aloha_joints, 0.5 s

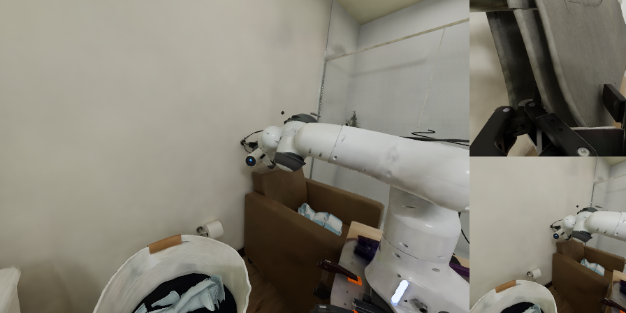R joints 6 78 -62 -67 -63 156 -43, 749 -522 194, 32 -95 -4, -95 -32 -2, 66. Camera 111 537 446, 65 -73 -22, -74 -67 1
[0.112, 1.368, -1.081, -1.164, -1.104, 2.717, -0.750, 0.75]

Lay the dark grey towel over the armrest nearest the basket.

[0.081, 1.255, -1.040, -1.156, -1.084, 2.741, -0.916, 0.75]
